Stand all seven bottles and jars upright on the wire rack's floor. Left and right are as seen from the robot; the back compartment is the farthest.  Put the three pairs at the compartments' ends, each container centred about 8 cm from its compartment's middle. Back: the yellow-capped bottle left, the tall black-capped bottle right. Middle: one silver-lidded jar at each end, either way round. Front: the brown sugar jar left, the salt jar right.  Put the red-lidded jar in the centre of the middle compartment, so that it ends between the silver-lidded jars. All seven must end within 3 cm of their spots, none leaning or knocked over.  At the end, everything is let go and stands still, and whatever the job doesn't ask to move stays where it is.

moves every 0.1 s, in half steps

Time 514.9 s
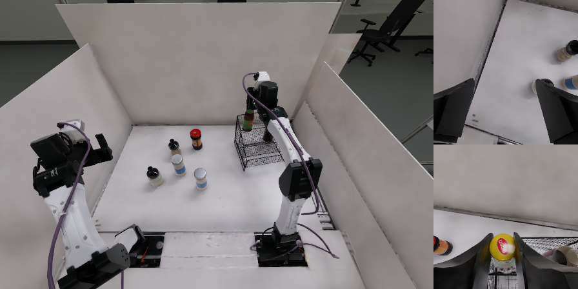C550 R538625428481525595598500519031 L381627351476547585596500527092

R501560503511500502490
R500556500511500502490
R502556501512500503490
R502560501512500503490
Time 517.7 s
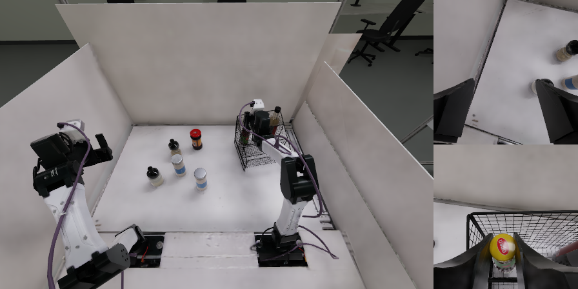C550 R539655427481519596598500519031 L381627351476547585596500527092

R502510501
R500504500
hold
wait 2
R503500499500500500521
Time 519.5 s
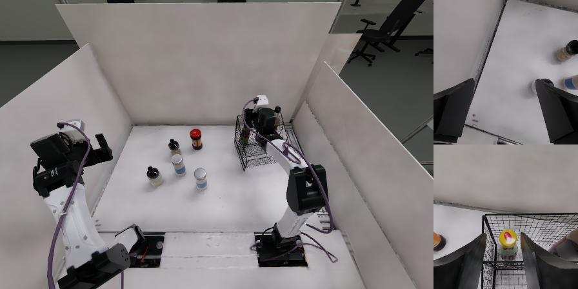C550 R538641418480515597598500521051 L381627351476547585596500527092

R457512483483498497500
R451518496482500496500
R422500501482500496505
R393494507480498495505
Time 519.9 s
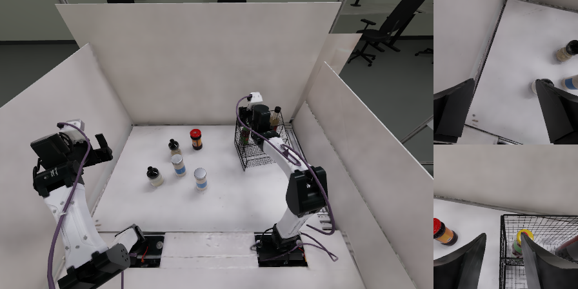C550 R528637416476519595597500524053 L381627351476547585596500527092

R359508508474496493515
R346530507469496490512
R345550504465498488522
R348562503463500484515
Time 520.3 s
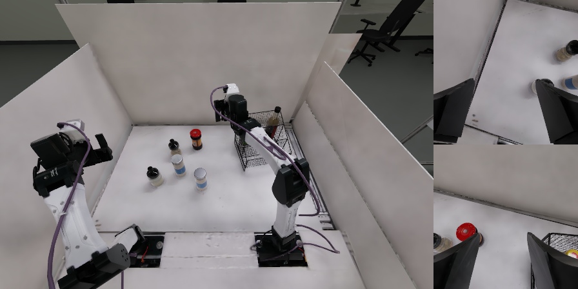C550 R501631417469526591595502532075 L381627351476547585596500527092

R358592502464502483520
R365614502465502484510
R393660498468502483508
R413686501473504483500
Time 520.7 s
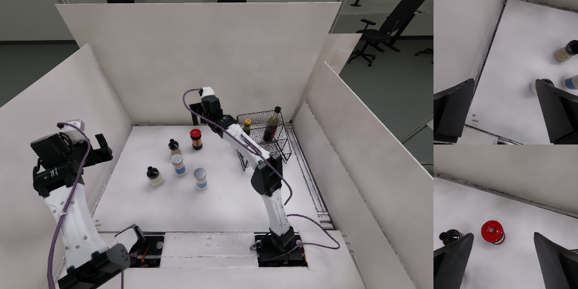C550 R478642417466537586593502536090 L381627351476547585596500527092

R438688502478504486500
R446676507483506490500
R457642509490506494500
R463608510496506495500
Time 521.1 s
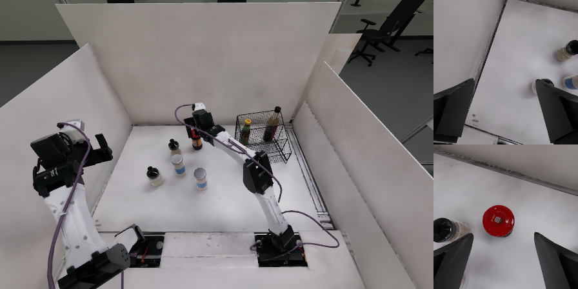C550 R471664416468547582593501536090 L381627351476547585596500527092

R477570507
R487544506
R492536505
R495538504
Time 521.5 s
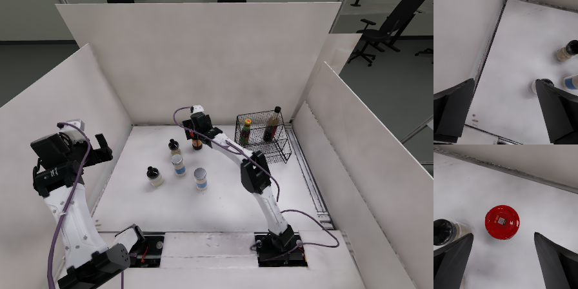C550 R469667417468546583593501536090 L381627351476547585596500527092

R496540502
R497542501498504496500
R497540501
R497536501
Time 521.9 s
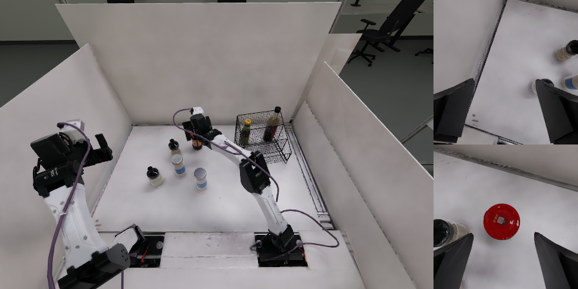C550 R469670417469547583594500535090 L381627351476547585596500527092

R499520502
hold
R500490500
R500488500
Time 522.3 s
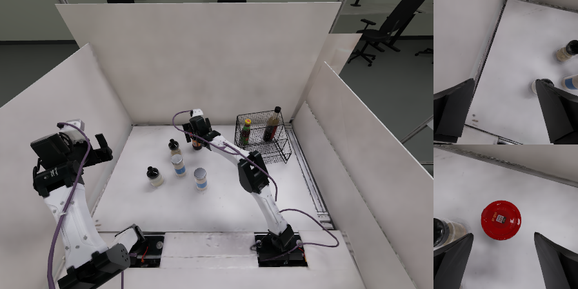C550 R468673417470548583594500534090 L381627351476547585596500527092

R500490500
R501490498
R501490498
R501490498
R501490498
R501492498
R501492498
R490494520
R478494543
R471516555
R477560554
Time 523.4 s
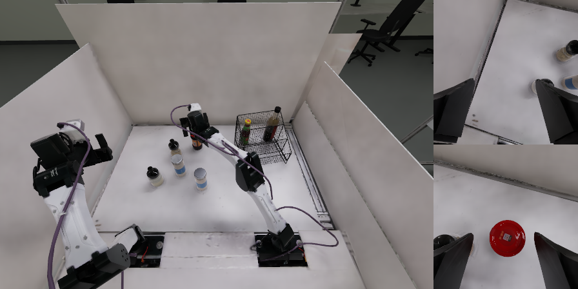C550 R464666422468541585594502534090 L381627351476547585596500527092

R497604528488498488500
R505612515487498487500
R507578504489498491500
R506544506496498495500
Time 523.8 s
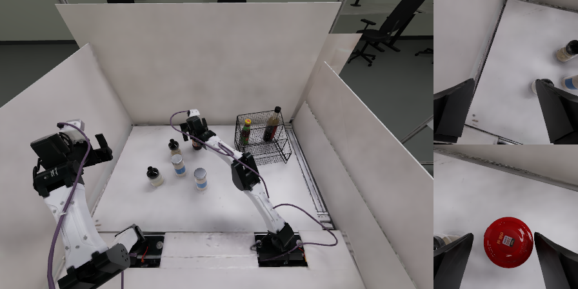C550 R463679424470547583594500534090 L381627351476547585596500527092

R504524509
R504522509
R505524508
R505522508
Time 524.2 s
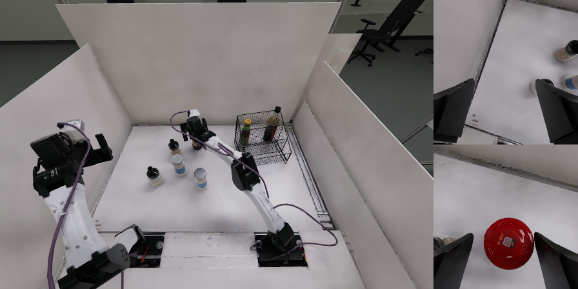C550 R463679425470546583594501534090 L381627351476547585596500527092

R506522506
R506522506
R504520505
R502518501
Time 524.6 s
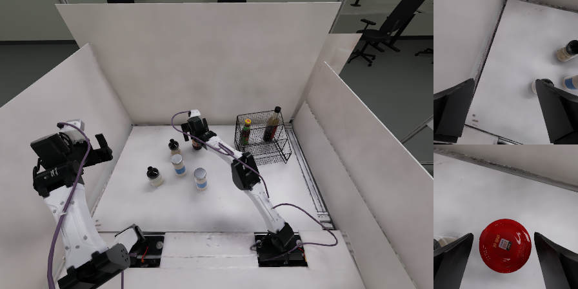C550 R464681426470546583594500534090 L381627351476547585596500527092

R498512499
R497502498
R498496499
R498494499
R500494500
R500494500
R500494500
R500494500
R500494500
R500494500
R500494500
